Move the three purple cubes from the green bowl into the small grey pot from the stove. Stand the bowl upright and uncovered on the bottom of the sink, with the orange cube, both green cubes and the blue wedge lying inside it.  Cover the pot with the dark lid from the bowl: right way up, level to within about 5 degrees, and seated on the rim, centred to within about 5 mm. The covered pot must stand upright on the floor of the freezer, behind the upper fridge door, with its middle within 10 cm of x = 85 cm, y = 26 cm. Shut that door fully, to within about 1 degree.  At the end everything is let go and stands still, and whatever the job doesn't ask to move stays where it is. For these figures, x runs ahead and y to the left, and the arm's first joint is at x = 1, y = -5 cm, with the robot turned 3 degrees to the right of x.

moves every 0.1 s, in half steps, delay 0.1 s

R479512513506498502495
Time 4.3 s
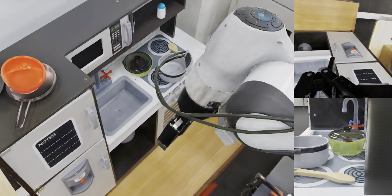C556 R514656331470595493440475424090e637595274

R458526526512494505495
R436538538518492507488
R425550546524490507493
R423554550526488505494
R423554550526488505493
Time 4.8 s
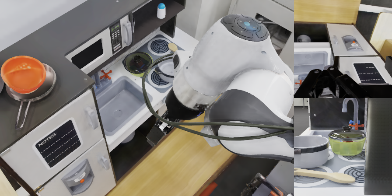C556 R505660336466594498442478421077e632594277

R423552552526486507492
R423550552526486507494
R446534539520490505500
R446534539520490505492
R439530543524490507492
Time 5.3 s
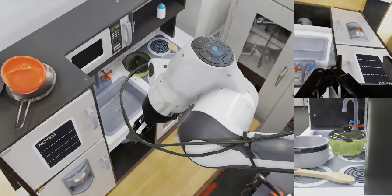C556 R492670343462592508447486416069e622592283

R429534550526488507494
R446528539520490505500
R441532543518492503495
R435530548518492505495
R431528550518492505495
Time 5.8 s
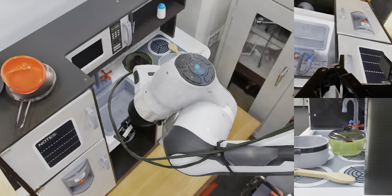C556 R483676349458589516452494412059e613592288

R425536552516494505500
R421542552512496505500
R437532542508498504500
R440530539
R444524537
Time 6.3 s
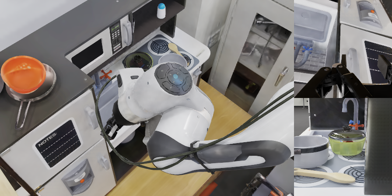C556 R472684356456587521456499410056e602593296

R448518533
R452518531
R458516528
R465514524
R471510522
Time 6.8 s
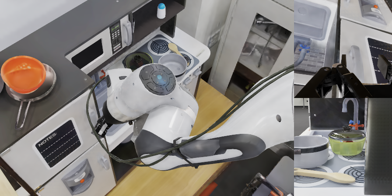C556 R465689359456587521456499410056e595596301

R475508521
R477506519
R479506519
R479506519
R483502517
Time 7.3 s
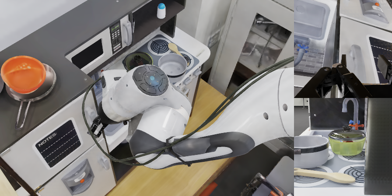C556 R462692361456587521456499410056e592597304

R487500515
R491496514504502502460
R493494512504502502460
R493492512504502502460
R493492512504502502460
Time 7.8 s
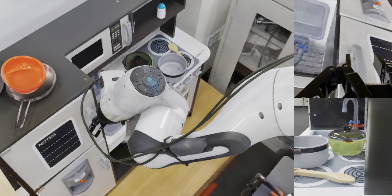C556 R461692361456587521456499410038e590598305

R495494510502500502468
R492496504502500502478
R492496504502500502478
R492496504502500502478
R492496504
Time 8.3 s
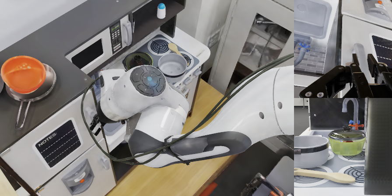C556 R461692362456587522455500411022e590598305

R492496504
R492496504
R492496504
R492496504
R492496504
R492496504
R492496504
R492496504
R492496504
R492496504
R500496492500506502490
R507496480500512502490
R520496461500522502490
R534496440500530502490
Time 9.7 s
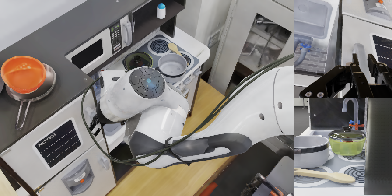C556 R461692362457587524452501412022e591597304

R545496416500538502490
R554496397498542500490
R555496383496544500490
R551496379496544500490
R543496380496542502490
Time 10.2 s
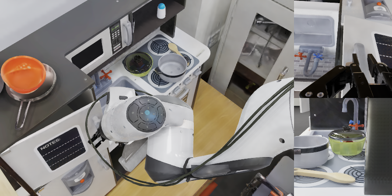C556 R467692352464586535432501427021e595595299

R535496382498540502490
R527496387498536502490
R522496395498534502490
R515496421498522502521
R509496446498510500521
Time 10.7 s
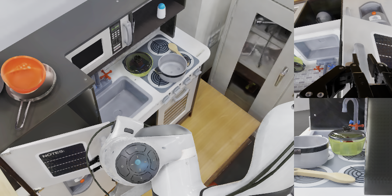C556 R472692336474586543415500447022e599594293

R504496468500502500521
R507498484500500498513
R512498495
R512498499
R512498499
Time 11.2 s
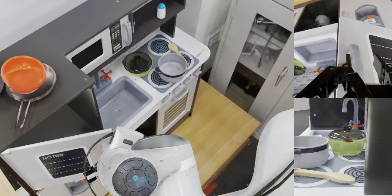C556 R471692331473586543414499449042e599594292

R512498499
R512498499
R510498499
R508498498
R506498498
R521492481
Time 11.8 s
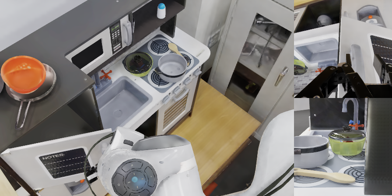C556 R472692331475586543414500449042e600593292

R534486462
R541474452
R541464450496498498500
R528446464492494496489
R515432479488488491489
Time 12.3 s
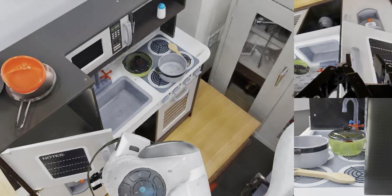C556 R476687325475587543414501449041e605592289

R496406496483478487477
R479380509477472485486
R465374518475472483477
R459380522477472485488
R452410531479472485484
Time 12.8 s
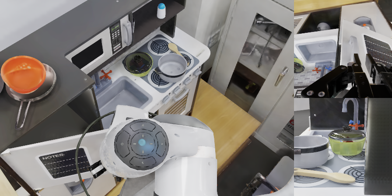C556 R478665325478593529421501438008e609592288

R446438541479474485494
R436470562481476483494
R431492582483478483500
R436506572487482487500
R435512580487484489500
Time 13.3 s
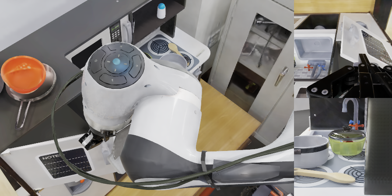C556 R474655333483597519430502429000e602593292

R437514585487484489500
R439510591487484489500
R441514591487484489500
R441520587486484491500
R446538569488488493500
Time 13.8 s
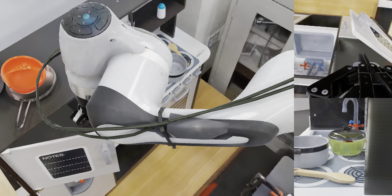C556 R468657346490599512436502423000e589597300

R453552551490490495500
R464568530492494498500
R473578514494496500500
R480566499
R485556487498496504500
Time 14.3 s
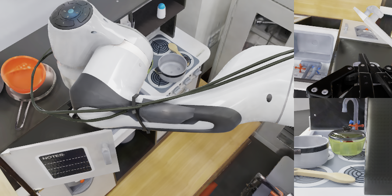C556 R464665352494600507440502420000e581602305

R490538473498496504500
R492526463498496504500
R496516460498496506500
R500510458498498506500
R503508456498500506500
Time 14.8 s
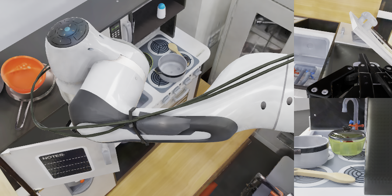C556 R464670346495600506442502418000e581602304

R503510454
R497512444498500506500
R494512434500498506500
R485512421500494506500
R479512413500492506500
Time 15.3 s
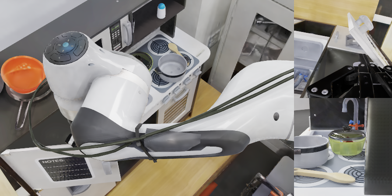C556 R464670335495600505445502416000e584600301

R482512437500496506500
R473512438500496506500
R468512438500494506500
R467512448500494506500
R453512441500494506500
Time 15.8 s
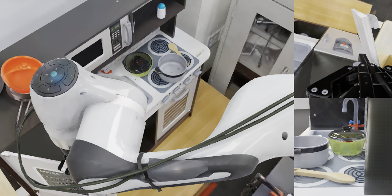C556 R462670320495600504451501413000e584599297

R445512445502494506500
R444514459502496506500
R438514466502496506500
R435514478502496504500
R435512484502496504500
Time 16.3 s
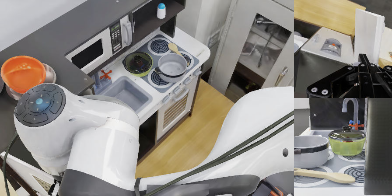C556 R458670308494600503456500410000e582600296

R440512491
R448512495
R454510499504500502500
R458510500
R462510500502500500500
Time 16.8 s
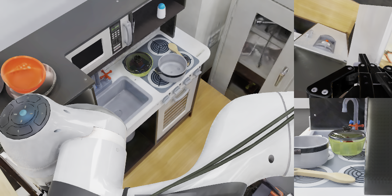C556 R452670304492600502459499409000e578602295

R462510500
R462510500502500500500
R466510504
R470512506
R475512511
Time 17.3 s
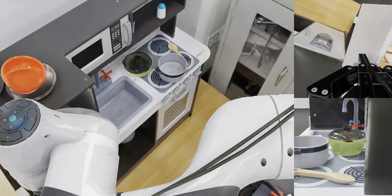C556 R449670302492600502461499408000e575604295

R477512513
R479510515
R479510513
R483510511
R488508507
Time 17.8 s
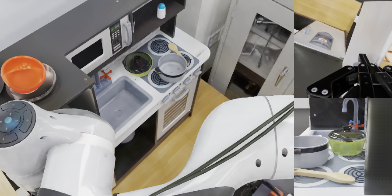C556 R448671302492600503461500408000e573605296

R494504506
hold
R502496502
R504496500
R504498500
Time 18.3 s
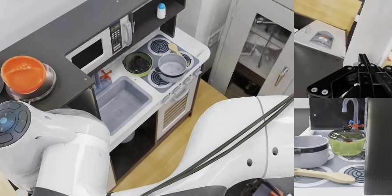C556 R446672303492600503460500408000e572606296

R504500498
R504500500
R504500500
R504500500
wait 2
R525504519
R546506541
R565510558
R576510568
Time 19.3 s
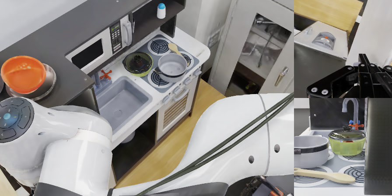C556 R448672306493600504459501409000e573605297

R578510569500496506500
R561508546498496506500
R559514545498498508514
R555520549497498510500
R559526559499500512500
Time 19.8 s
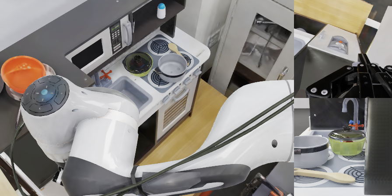C556 R459673319494600506457503410007e582600298

R547520547497498512492
R547522551497500512495
R545524555499500514500
R546528565499502516500
R537524550499500514500
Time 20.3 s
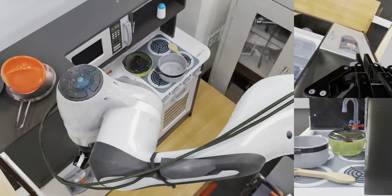C556 R467678330491599509455504411009e590597298

R539524554499502514506
R539524556499502514506
R542526567499502516500
R535520552499500514500
R537520556499502514506
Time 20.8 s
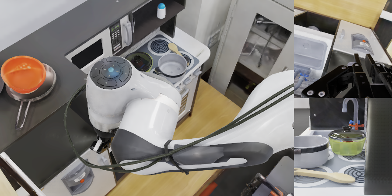C556 R474683343488599511452504413015e595595298

R537520558501502516506
R540524566501502518500
R533518552501502516500
R535520556501502514500
R533520560501502514500
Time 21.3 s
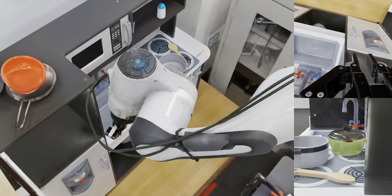C556 R481688355483598514448503415021e598594299

R536522570501502516500
R529516556501502514500
R529516562501502514507
R526518566503502514507
R528520576503502516505
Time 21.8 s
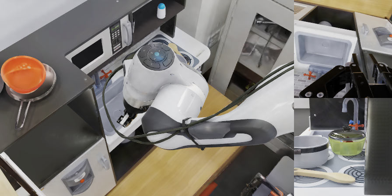C556 R487693367480597516445503417025e599594300

R523518561503502514500
R520520565503502514500
R518524571503502514500
R517528583505502514500
R512524571503502512500
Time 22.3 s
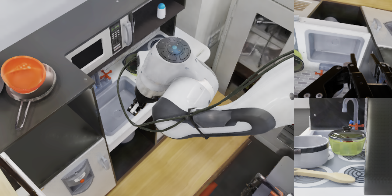C556 R493696379476595519442502419028e600594302

R512526575505502512500
R510526579505502512500
R513528591507502512500
R510522577505502510500
R509522583505502510500
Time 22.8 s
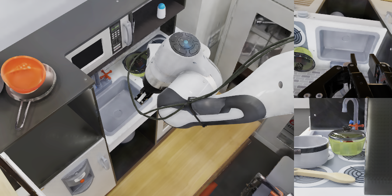C556 R497701392473593523439501421028e597596307

R507520587505504512500
R506522601507504512500
R503518586507502510500
R503520590507502510500
R503520594509502511500
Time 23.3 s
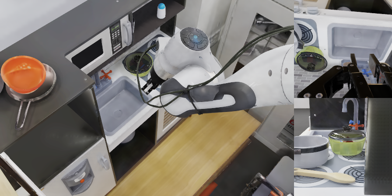C556 R501706404470592525437500423028e595598312

R504522606509504511500
R503518590510504509500
R503520592510504509500
R502522596509504511500
R504524606509504511500
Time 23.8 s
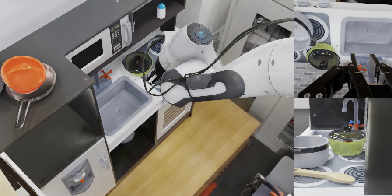C556 R504710417468590529434500425028e591602319

R499528614511504513508
R493532618515504515508
R485536617515504515506
R483530591513504513500
R473530591515504515511
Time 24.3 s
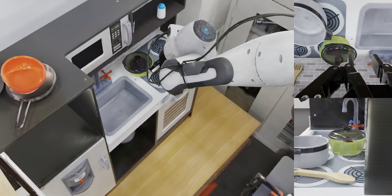C556 R506716434464587534431500428036e588608328

R463530592517504517511
R460532596519504517511
R467528584517504513500
R470528576517504513513
R470522568515502513514
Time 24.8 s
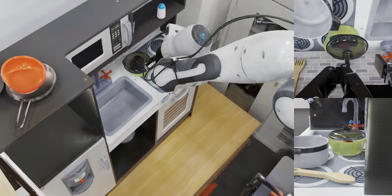C556 R501722447458581542429499430048e585617339

R470518560515502511511
R477516557513502511500
R481514551514502509500
R483512545512502507500
R488510541512502507500
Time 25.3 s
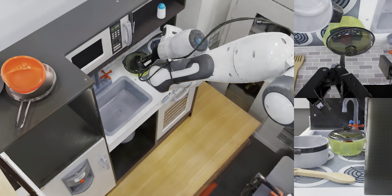C556 R497724452454577545428498430060e583623344

R488508537512502505500
R490508535512502505500
R492510536512502505500
R494508530510502505500
R497506526508500502500
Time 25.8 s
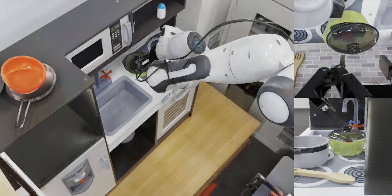C556 R494726456453574548428498431060e582627347

R501504522508500502500
R503500520508500500500
R503500520508500500500
R503502518508500500500
R503504514
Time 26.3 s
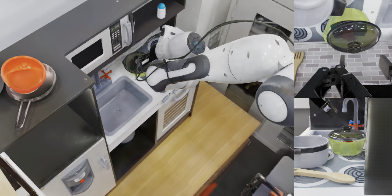C556 R494726457452573549428499431060e582628348

R501504510
R500502506
hold
hold
hold
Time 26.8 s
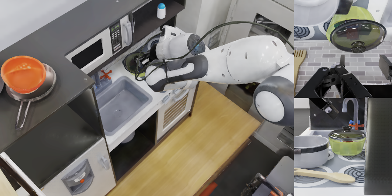C556 R494727459452572551428500431060e582630348

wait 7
R491512510
R483522519
R481524521
R477530525
R475530525
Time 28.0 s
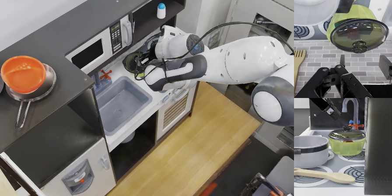C556 R494728460452571551427500431060e581632349

R475528525
R475524523
R479520519
R481520517
R483520515
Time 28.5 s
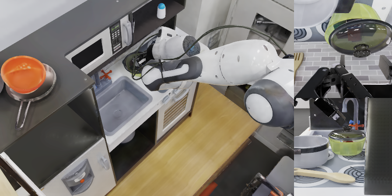C556 R491732463451571551427499431060e579637352

R485522513
R485520511
R487516509
R490512507
R492508506
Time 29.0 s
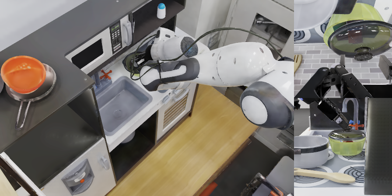C556 R490734465451571551427499431060e578640353

R492506504
R494506502
R494506502
R496504500
R498504500
